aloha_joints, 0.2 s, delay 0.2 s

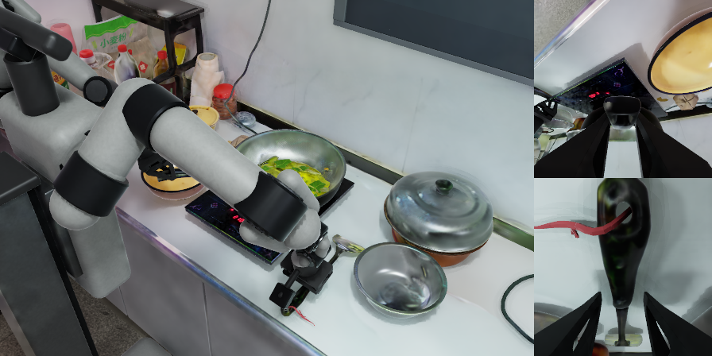R joints -41 77 -77 -102 -90 -23 -18, 318 -338 21, 26 0 -97, -1 100 0, 49. L joints -78 63 -106 -140 -89 -20 -41, 257 48 190, 40 -25 -88, 54 84 0, 28. Camera -310 -725 949, 59 49 -64, 64 -77 1
[-1.367, 1.099, -1.845, -2.438, -1.546, -0.341, -0.712, 0.31, -0.716, 1.339, -1.342, -1.775, -1.578, -0.407, -0.310, 0.54]

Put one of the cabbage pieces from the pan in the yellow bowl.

[-1.367, 1.099, -1.845, -2.438, -1.546, -0.341, -0.712, 0.00, -0.751, 1.367, -1.345, -1.810, -1.558, -0.434, -0.320, 0.55]
